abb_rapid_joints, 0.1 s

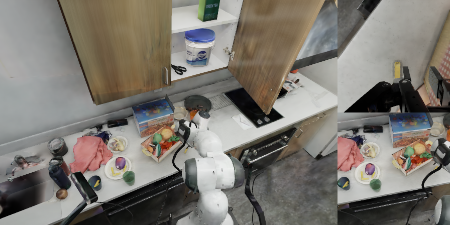R joints -11 0 -10 -131 20 136 13, 516 -154 135, 17 19 -97, 71 66 26, 29. Camera -202 247 1251, 66 -26 -70, -36 -93 0
MoveAbsJ [-10.7,0.2,-10.5,-131.4,19.6,136.4,12.8], vmax, fine, tool0;
g_MoveTo 29.4;

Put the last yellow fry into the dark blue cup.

MoveAbsJ [-12.1,7.0,-11.0,-129.1,24.6,141.2,6.3], vmax, fine, tool0;
g_MoveTo 29.7;
